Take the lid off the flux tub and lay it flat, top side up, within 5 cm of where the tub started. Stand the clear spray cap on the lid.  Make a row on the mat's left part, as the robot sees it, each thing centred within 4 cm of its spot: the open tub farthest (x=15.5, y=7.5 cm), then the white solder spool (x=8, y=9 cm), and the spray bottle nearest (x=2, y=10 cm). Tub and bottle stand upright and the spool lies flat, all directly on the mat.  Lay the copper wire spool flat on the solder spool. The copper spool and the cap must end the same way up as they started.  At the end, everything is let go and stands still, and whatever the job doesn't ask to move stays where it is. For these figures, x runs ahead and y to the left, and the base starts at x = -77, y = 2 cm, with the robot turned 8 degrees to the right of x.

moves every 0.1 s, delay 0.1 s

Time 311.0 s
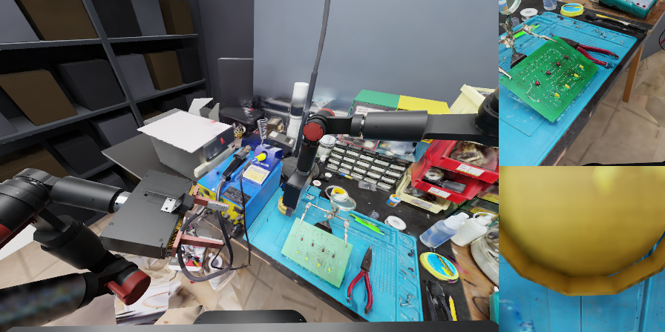C540 R539624337500600500556500583073e597527304 L488573289594534496496499400070e416616283 E500539

R506478497
R503461500
R510448503500506500500
R519443505500512500500
R535461510500521500471
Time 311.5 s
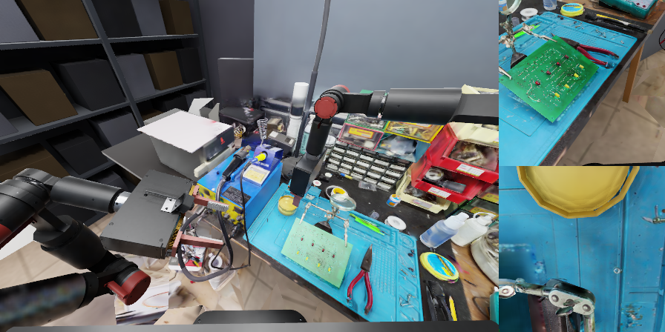C540 R544606336500600500560500580071e602518299 L488573289594534496496499400070e416616283 E500539

R548481512500528500471
R559501511500532500480
R562513509500534500493
R564518502500536500500
R563517496500536500500
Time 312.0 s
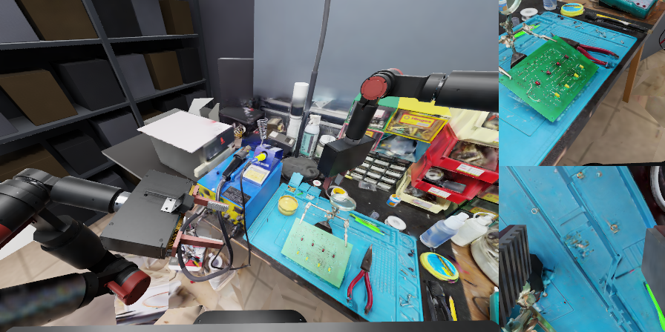C540 R571602341500600500594500535044e619514292 L488573289594534496496499400070e416616283 E500539

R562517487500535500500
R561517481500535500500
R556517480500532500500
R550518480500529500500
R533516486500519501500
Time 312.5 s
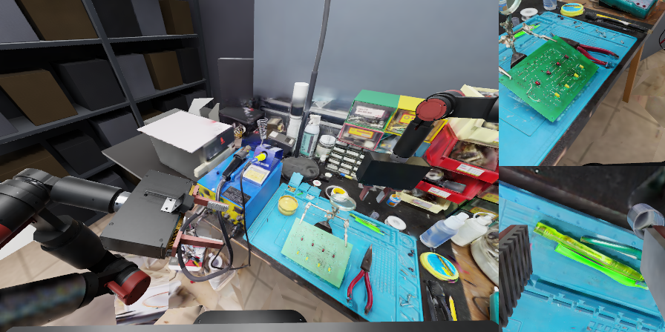C540 R602611333500600500596500472043e639514280 L488573289594534496496499400070e416616283 E500539

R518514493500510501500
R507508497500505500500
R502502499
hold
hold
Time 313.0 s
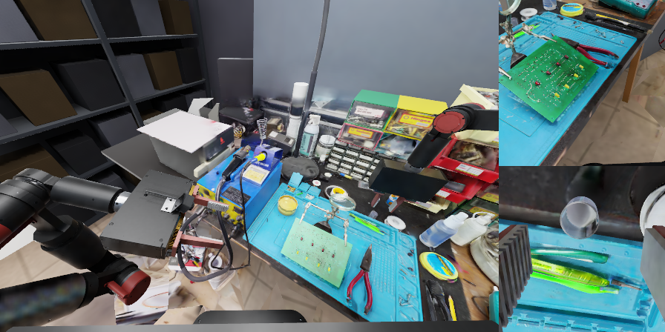C540 R609616330500600500591500459043e645515276 L488573289594534496496499400070e416616283 E500539

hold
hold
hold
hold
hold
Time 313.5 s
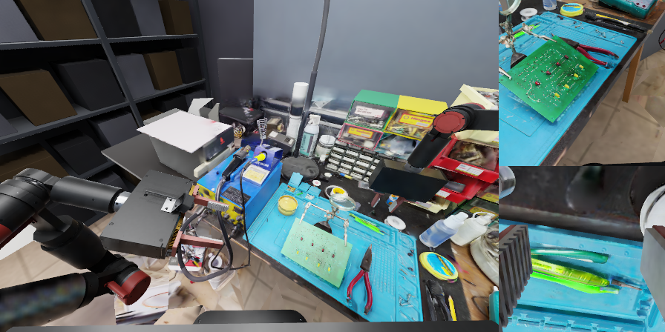C540 R609616330500600500591500459043e645515276 L488573289594534496496499400070e416616283 E500539

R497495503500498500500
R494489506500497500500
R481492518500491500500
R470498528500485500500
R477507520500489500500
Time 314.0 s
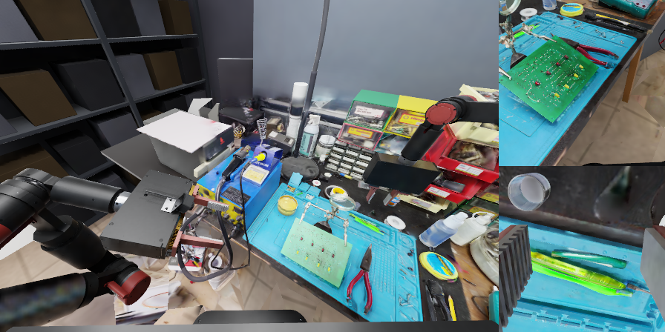C540 R604612336500600500595501468043e641515279 L488573289594534496497499400070e416616283 E500539

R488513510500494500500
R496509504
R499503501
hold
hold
